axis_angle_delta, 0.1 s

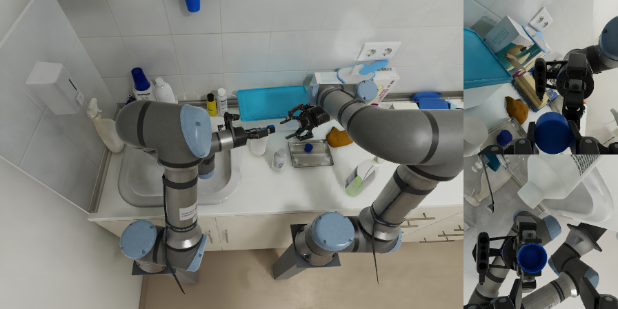R 384 -208 231, -32 93 -19, -63 -36 -69, 60. L 394 -152 224, 31 -94 -14, -61 -31 73, 35. Camera -195 12 1015, 52 -1 -85, -4 -100 -1

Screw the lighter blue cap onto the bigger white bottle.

right position: -0.4 0.3 0.2; rotation: -0.92 -0.37 -0.17 11.7; gripper: 6.7
left position: 1.3 1.5 -0.1; rotation: 0.80 0.54 -0.27 8.8; gripper: 0.0
